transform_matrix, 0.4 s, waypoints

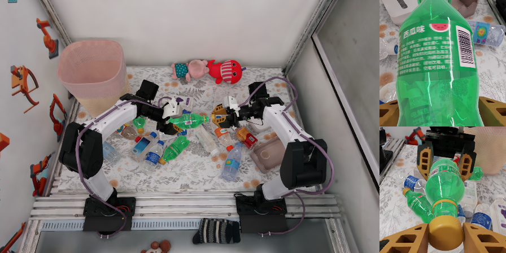R 291 -114 223, 3 94 -34, 100 0 10, 28. L 295 24 170, -7 -83 -56, -100 9 0, 58. Camera -167 4 958, 49 -2 -87, -1 -100 2
right matrix: -0.092 0.995 0.029 0.291 0.341 0.004 0.940 -0.114 0.935 0.096 -0.340 0.223; gripper: 0.028
left matrix: -0.050 -0.996 -0.069 0.295 -0.556 0.085 -0.827 0.024 0.830 -0.003 -0.558 0.170; gripper: 0.058

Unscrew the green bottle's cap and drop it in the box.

right matrix: -0.031 0.997 0.064 0.296 0.404 -0.047 0.914 -0.136 0.914 0.054 -0.401 0.221; gripper: 0.025
left matrix: 0.039 -0.999 0.027 0.312 -0.598 -0.045 -0.800 0.037 0.800 0.015 -0.600 0.191; gripper: 0.055
